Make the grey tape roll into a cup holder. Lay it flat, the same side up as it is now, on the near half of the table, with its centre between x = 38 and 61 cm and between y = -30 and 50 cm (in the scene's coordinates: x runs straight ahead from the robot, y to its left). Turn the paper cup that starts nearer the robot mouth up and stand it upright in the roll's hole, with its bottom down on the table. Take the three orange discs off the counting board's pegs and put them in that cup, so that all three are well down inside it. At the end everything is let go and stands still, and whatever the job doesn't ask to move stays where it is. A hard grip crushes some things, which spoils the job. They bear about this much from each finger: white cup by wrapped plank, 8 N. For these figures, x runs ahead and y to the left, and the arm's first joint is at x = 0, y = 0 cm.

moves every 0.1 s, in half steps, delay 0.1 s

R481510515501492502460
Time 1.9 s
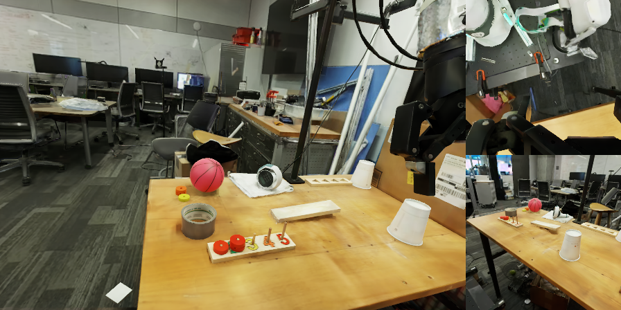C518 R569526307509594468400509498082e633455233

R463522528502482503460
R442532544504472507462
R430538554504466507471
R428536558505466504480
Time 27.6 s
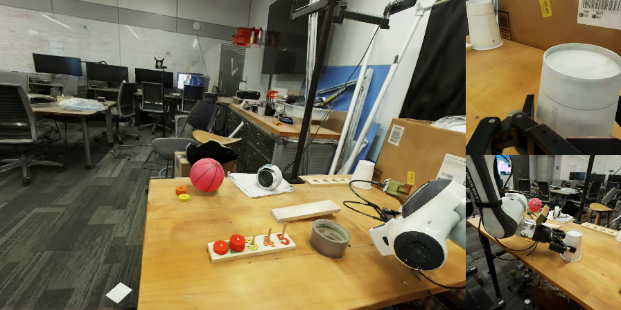C518 R643582397563524574577500436075e626461296

R501528497
R501528497
R501506497
R501484497
R501446497
R501410497
R502376496
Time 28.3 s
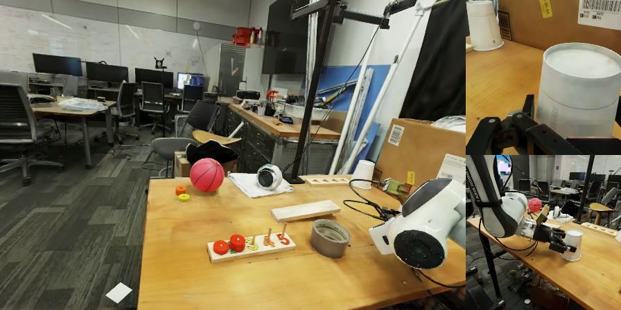C518 R643580398562524574577500436075e626459293

R504358491
R504390483
R506432475
R508470471
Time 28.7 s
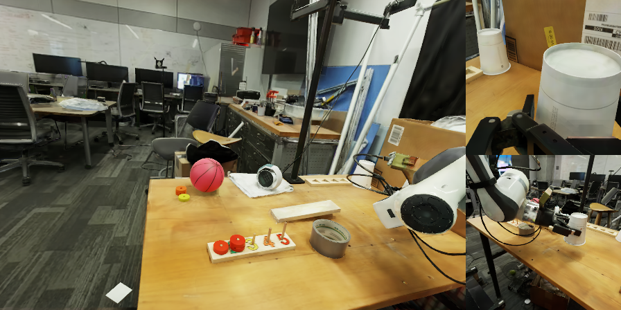C518 R642562400562523575577501436075e625455282

R509494473
R509500477
R509500480
R506496484
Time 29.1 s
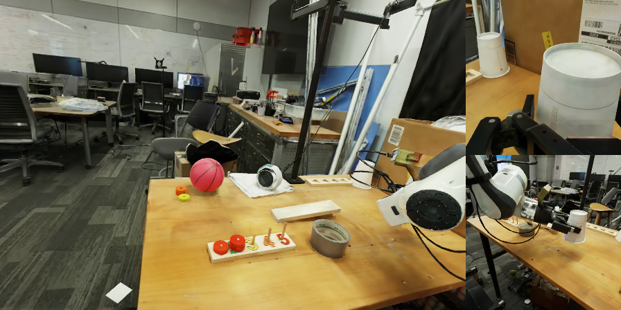C518 R643563398562524574577500436075e625454278

R502492489
R498492494
R498496497
hold
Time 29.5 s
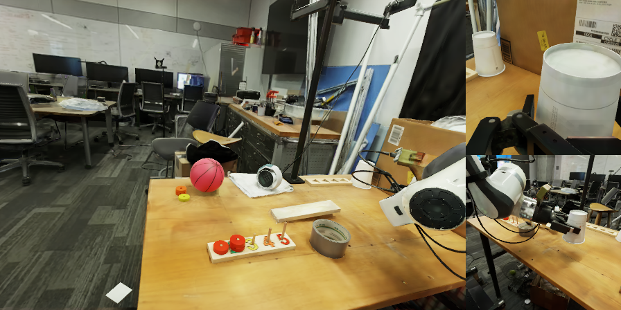C518 R643561396563524574576499435075e625453277

hold
R499502503
R499502503
hold
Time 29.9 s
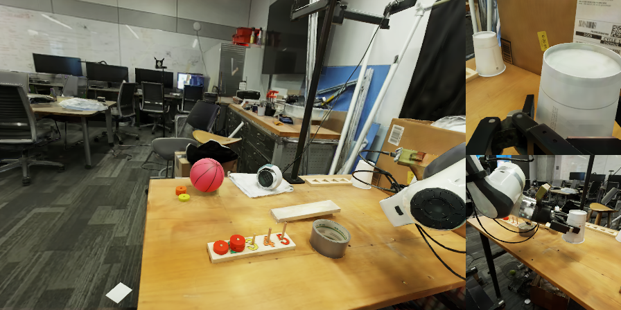C518 R643562396563525574576499435075e625453276

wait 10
R499502503518506521500
R499500503536514541500
R499500503562524572500
R498500504576528589500
R498500504563524574500
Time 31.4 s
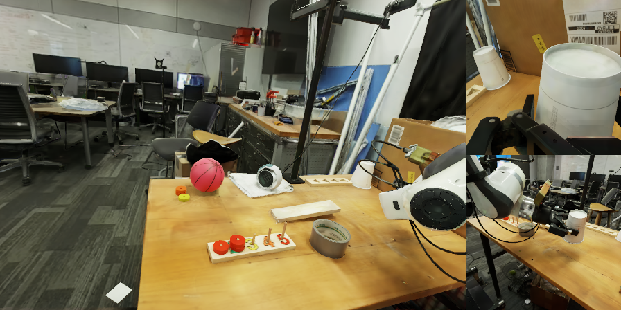C518 R643562396563525574564536433075e625453276

R498500504569526579500
R498498504576528587500
R499498506562522572500
R499498506569524579500
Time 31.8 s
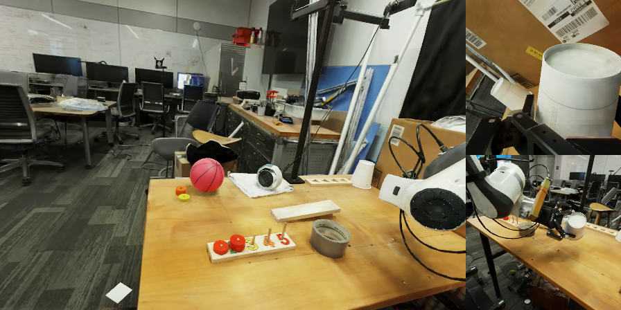C518 R643562396563525573532578446075e625453276

R499498506576526587500
R499498506563522569500
R499496506570524576500
R499496506578526586500
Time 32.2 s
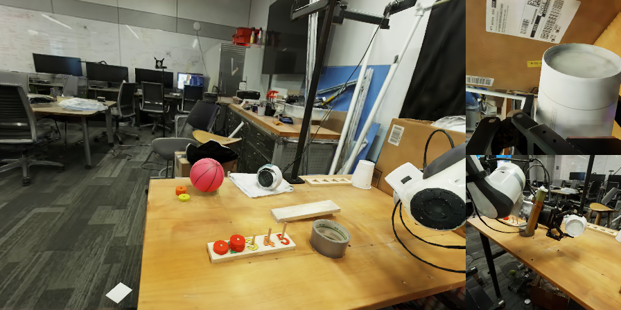C518 R643562396564526573491596474075e625453276

R499496506563520569500
R499496506570524576500
R499496506578526586500
R498496504565522568500
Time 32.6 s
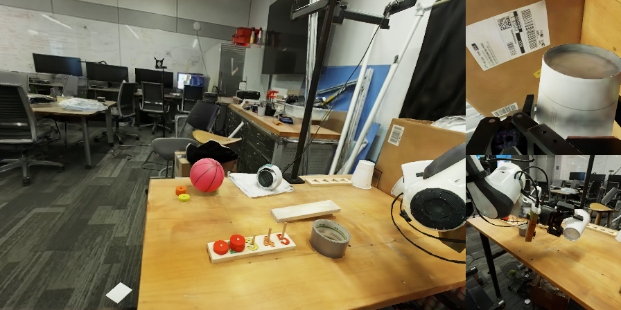C518 R643562396563526573450586512075e625453276

R499494506570524576500
R500494504577528584500
R500494504563522566500
R473488498543510541500
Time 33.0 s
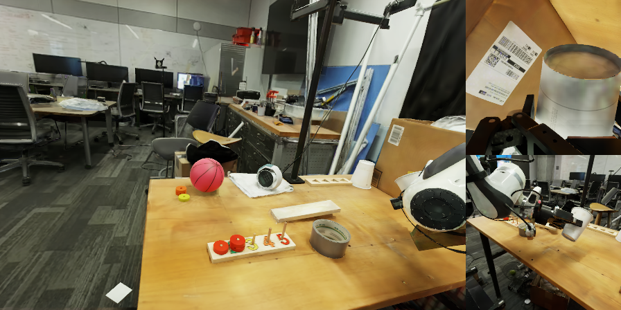C518 R643562396563527573426550545075e625453276

R445482492528498522500
R422478486523492514500
R410476477521490510500
R407474469520490509500
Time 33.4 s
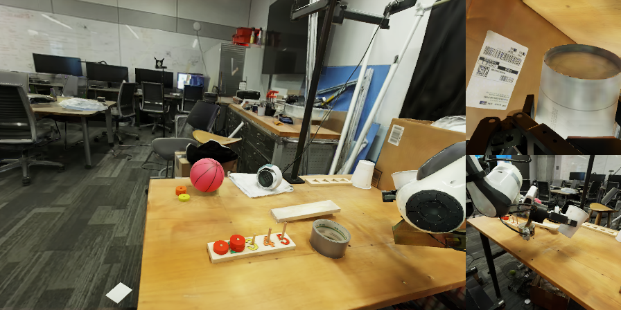C518 R633562396558526577420535549075e624453276

R436474470516494506500
R439476468516494506500
R436478467516494506500
R424480466519492507500
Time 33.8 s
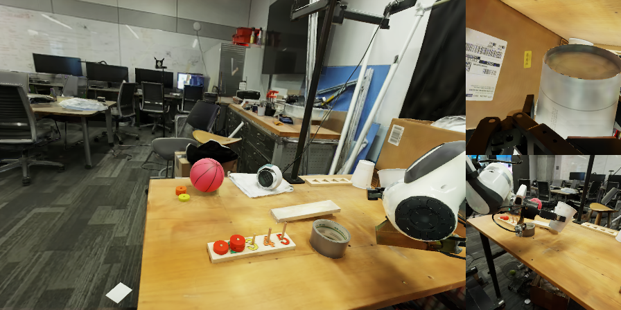C518 R621561394553524581416527547075e622453274

R440482469515494505500
R437484469515494505500
R434488471516492506500
R423488468519492507500
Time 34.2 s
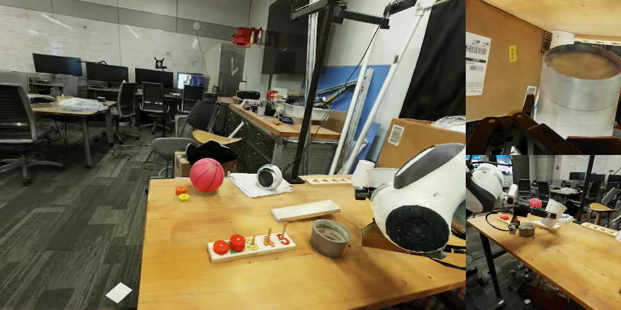C518 R609559391548521585413520545075e620453273

R441492474515494505500
R438498473515494505500
R433500476516494506500
R420502475517492508500
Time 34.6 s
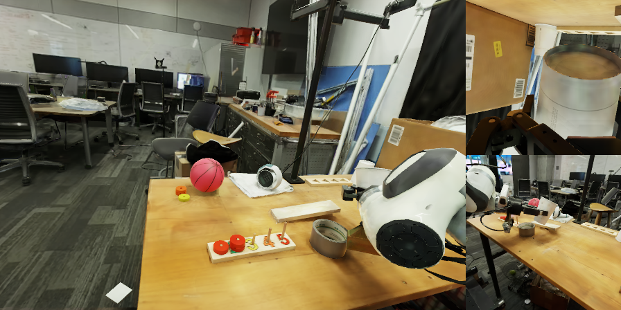C518 R598559388544518588410514542075e618454273

R436502481513494506500
R433506484514494508500
R436508489514494508500
R436510489514496508500
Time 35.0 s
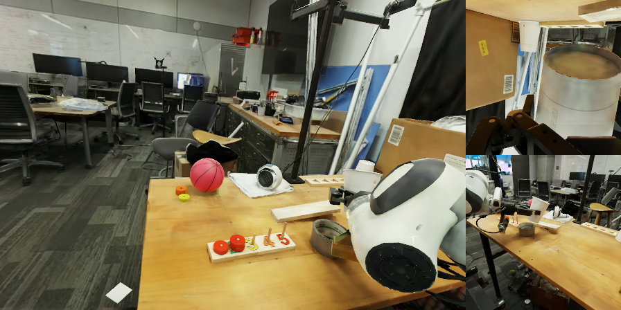C518 R588560384539514591408507538075e615455276

R439510489511496507500
R450510492510496505500
R463512495509498504500
R475514497507500503500
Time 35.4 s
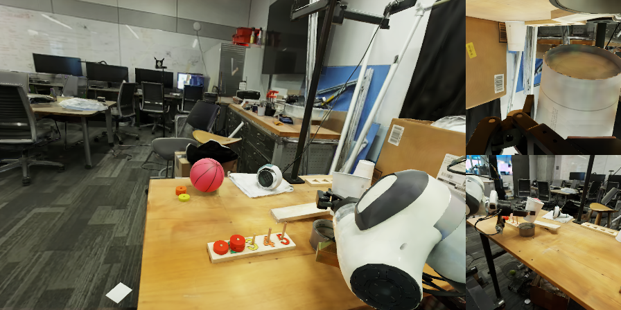C518 R580562383535512593406503535075e612456280

R480514498507500503500
R483512499506500501500
R483512499507500500500
R483510499507498500500
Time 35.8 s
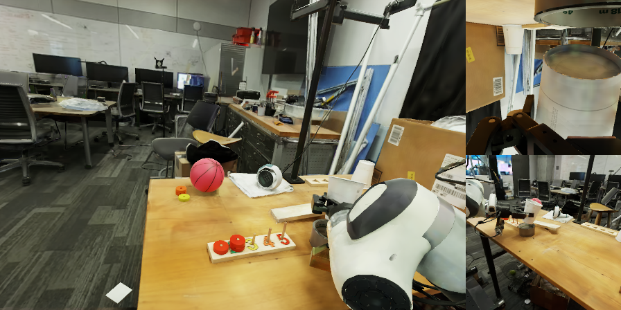C518 R578565382536511593407502536075e610458284

R481510500507498500500
R484506501506498501500
R485498502506498501500
R488494503507498500500
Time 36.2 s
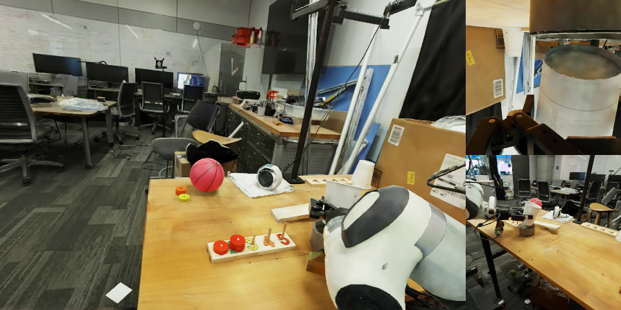C518 R577568382536512593407501536075e609459286

R490490504506498498500
R489490502506498498500
R489490502506498498500
R492492503
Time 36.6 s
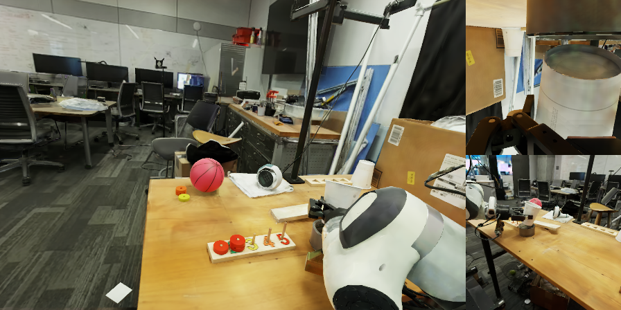C518 R577567382536510593407501536075e609459287

R495496503
hold
hold
hold
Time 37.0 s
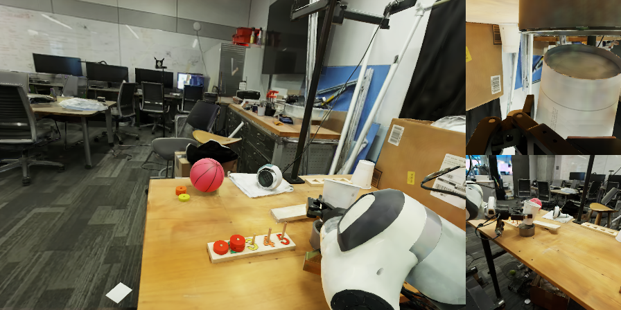C518 R576566382535508593406500535075e608460288

hold
hold
R501512502
R499522503497500502500
R499532503
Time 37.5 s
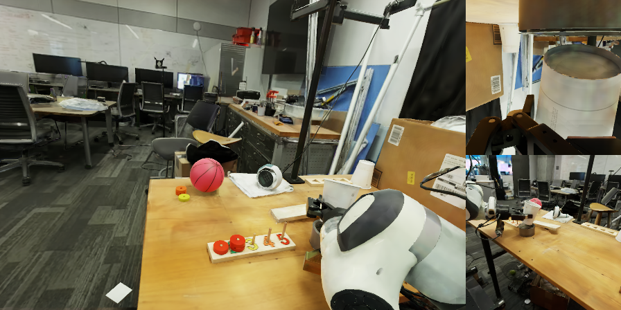C518 R576567382535509593406500535075e608460289

R499534503
R501528502
R501524502494500502500
R500522500492500503500
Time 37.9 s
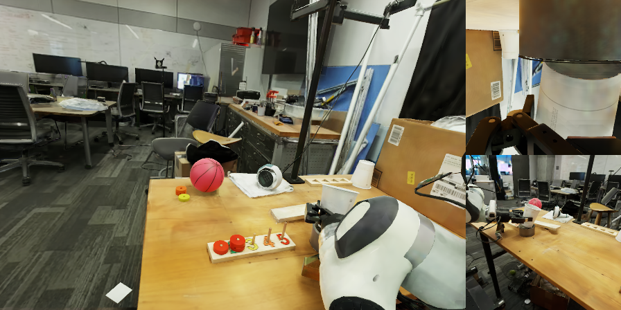C518 R576572382535510593406500535075e607462291

R500520500488500503500
R497524499484500505500
R498526497483500506500
R499518498486500504500
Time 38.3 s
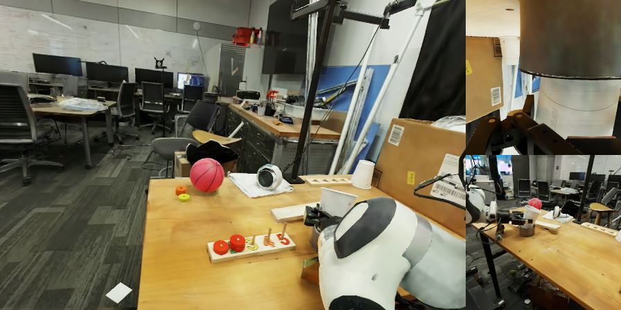C518 R575574382534514593406500535075e607462292

R501510497489500502500
R500506496491500501500
R500504496491500501500
R500504496491500501500
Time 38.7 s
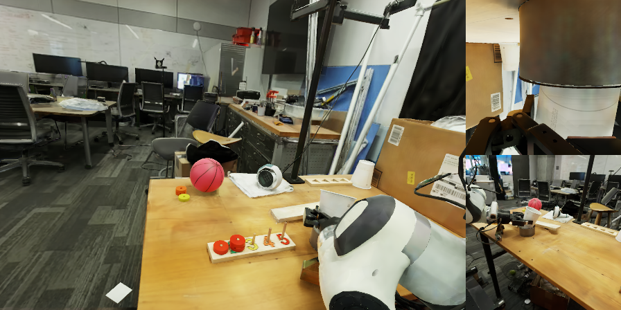C518 R575575382534516593406499535075e608462292

R501502497493500500500
R502498496
R505496497
R505496497
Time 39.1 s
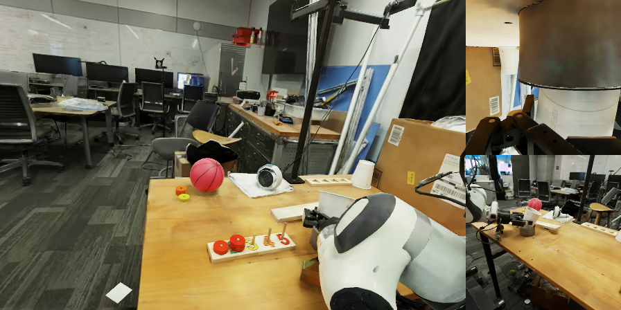C518 R575576382534519592406500534075e608462292

R505496497
R505498497
R505500497
R503502498
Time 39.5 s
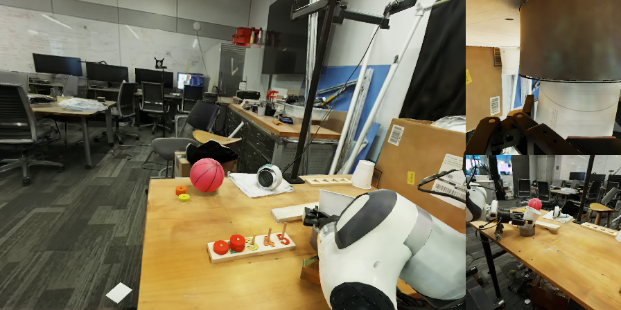C518 R575575382534519592406500535075e608461291

R503502498
R503502498
hold
hold
hold
